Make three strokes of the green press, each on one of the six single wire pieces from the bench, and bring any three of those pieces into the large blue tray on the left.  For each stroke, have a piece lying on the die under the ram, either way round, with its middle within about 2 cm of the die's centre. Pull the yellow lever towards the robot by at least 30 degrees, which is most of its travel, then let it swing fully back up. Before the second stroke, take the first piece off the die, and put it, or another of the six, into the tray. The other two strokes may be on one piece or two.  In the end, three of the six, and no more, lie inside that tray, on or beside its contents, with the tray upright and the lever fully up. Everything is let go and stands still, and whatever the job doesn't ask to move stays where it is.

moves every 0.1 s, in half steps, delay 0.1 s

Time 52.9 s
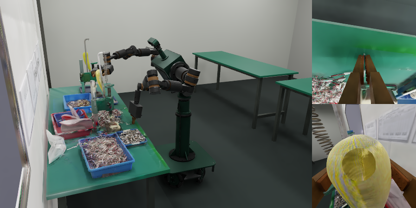C520 R401615697494507400401515507061e445595834 L455711717484598492548500412002e494607659 E500540

L473430461500506500499
L452430423500512500499
L437450411499510502499
L432472414499510502499
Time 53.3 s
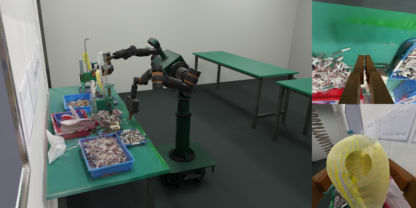C520 R401615698494507400401515507061e445595834 L451700710485599493543500410002e500599655 E500540

L436490440
L441504467
L468506487
L494502498
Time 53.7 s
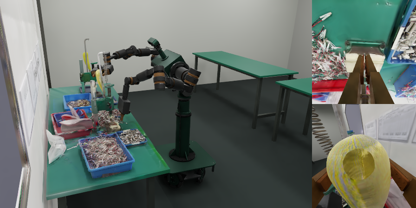C520 R401615697494507400401515507061e445595834 L436696696483598493539500408002e503600652 E500540

hold
hold
L483500494
L466502488501502503499
L466502488497502508499
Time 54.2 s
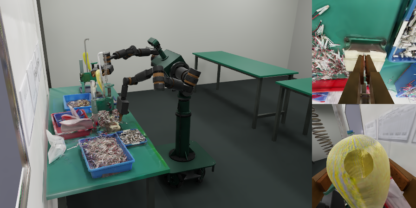C520 R401615697494507400401515507061e445595834 L435696695483598493539500408002e502600653 E500540

L472504488494500511499
L481506494497500509499
L491508497498500506499
L496506499499500502525
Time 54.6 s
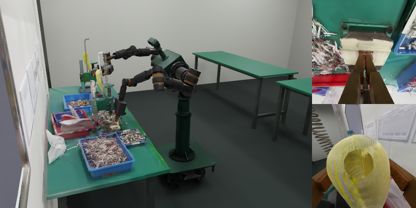C520 R401615697494507400401515507061e445595834 L428697693476597491538501408002e501601653 E500540

L500502500500500500525
L500500500500500500517
L500500500500500500506
hold
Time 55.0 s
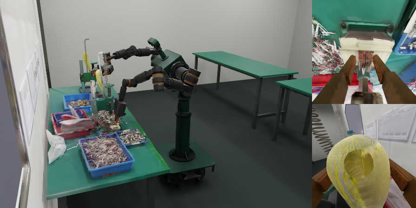C520 R401615697494507400401515507061e445595834 L428698693476597491538501408026e501602653 E500540

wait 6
R507496504498500506500
R516494508496500513500
R534496512493498521500
R545494517491500527500
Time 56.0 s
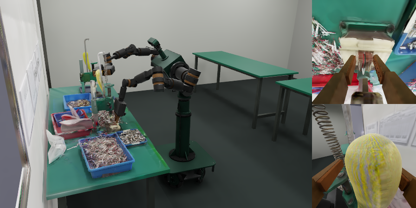C520 R404615698494504400400507506061e443593836 L428698693476597491538501408026e501602653 E500540

R552498522488500530500
R535500516492500518500
R539504517490500522500
R562510523487500538500
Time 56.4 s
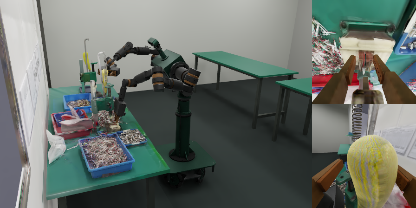C520 R413614702494495400401487507061e437590843 L427698693476597491538501408026e500602653 E500540

R569520526487500540500
R558522522489500534500
R549526517490500528500
R534520511493498521500
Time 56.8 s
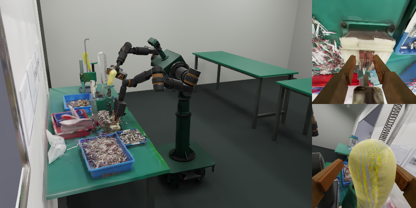C520 R426617707497484401409461509061e434591846 L427698693476597491538501408026e500602653 E500540

R525518508496498513500
R515510505497500509500
R510508501
R504504499
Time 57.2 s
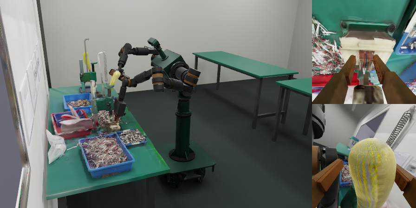C520 R431619709499480402413452511061e434592845 L427698693476597491538501408026e500602653 E500540

hold
R492498497502500494500
R485494495504500489500
R470484488506500481500
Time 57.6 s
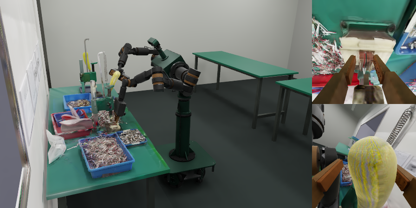C520 R430619708499481402412454510061e434592845 L427698693476597491538501408026e500602653 E500540

R459480484511500474500
R444478479514500465500
R434478476513500460500
R430482476511502460500
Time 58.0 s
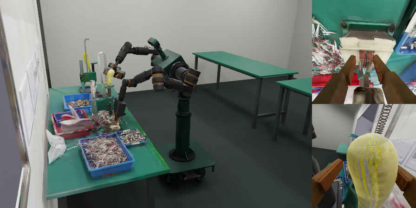C520 R420616705496491401403476507061e434590845 L427698693476597491538501408026e500602653 E500540

R432490477513502460500
R461492485508500477500
R463496483506500481500
R449504481512500470500
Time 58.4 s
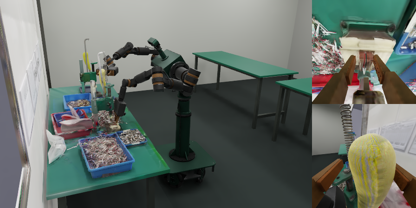C520 R407614701494501400400500506061e438591841 L427698693476597491538501408026e500602653 E500540

R459504484509500480500
R472502489506502487500
R487502494503502492500
hold
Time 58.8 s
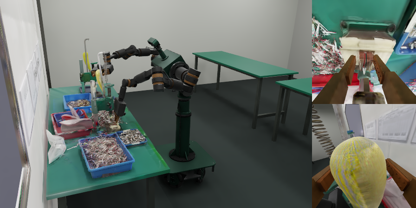C520 R401615698494507400401515507061e444595835 L427698693475597491538501408026e500602653 E500540

hold
hold
R509498503497500508500
R519496506496498511500
R536498512494498519500
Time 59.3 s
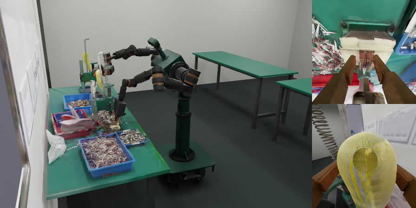C520 R403615698494506400401511506061e443594836 L427698693476597491538501408026e500602653 E500540

R545496517490500528500
R557498519488500530500
R535502514493500521500
R545504517492500523500
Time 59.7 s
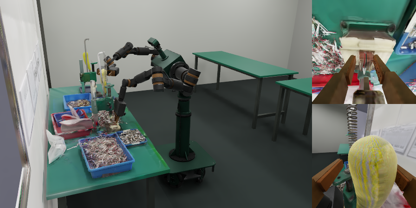C520 R411614702493498400401491507061e436591843 L427698693476597491538501408026e500602653 E500540

R564510524485500537500
R570518525485498539500
R561526520489498534500
R549522517490500528500
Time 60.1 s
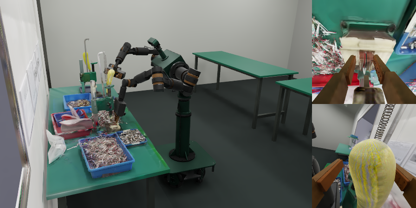C520 R424616706496486401406466508061e433592847 L427698693475597491538501408026e500602653 E500540

R536518512493500521500
R525516508496500513500
R515512505497500508500
R508508501498498506500
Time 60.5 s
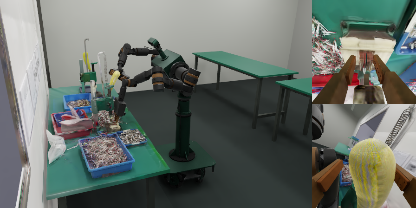C520 R430618709499480402412453511061e432593846 L427698694475597491538501408026e500602653 E500540

R504504499
hold
R493496496503500492500
R485492493504500487500
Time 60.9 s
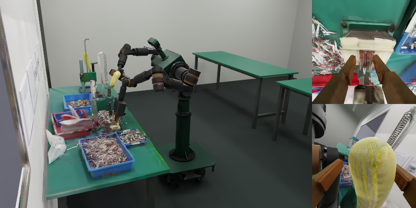C520 R431619709499480402413452510061e432594846 L427698694475597491538501408026e500602653 E500540

R470486490506500481500
R459480484511500474500
R444478479514500465500
R434478476513502460500
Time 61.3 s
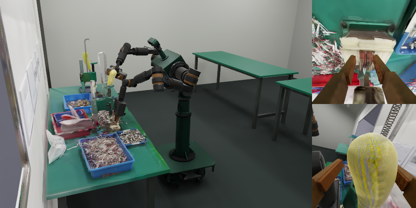C520 R423617706497488401405468507061e433592846 L427698694476597491538501408026e500602653 E500540

R430482475513502460500
R434490476513500462500
R459492484508502477500
R463496483506502481500
